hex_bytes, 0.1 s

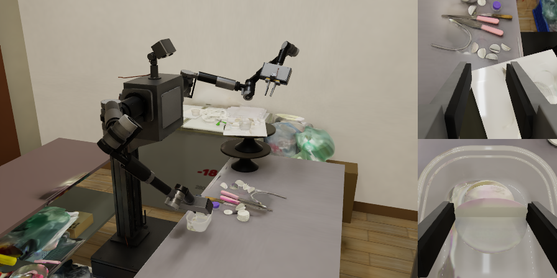R -39 887 1462, 23 74 63, 94 -1 -34, 48. L 319 453 1949, -35 80 -48, -90 -14 41, 22. Camera 941, 0 34 94, 100 0 0

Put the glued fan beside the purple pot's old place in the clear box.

7E780483D800800800709800800800800800800BA2
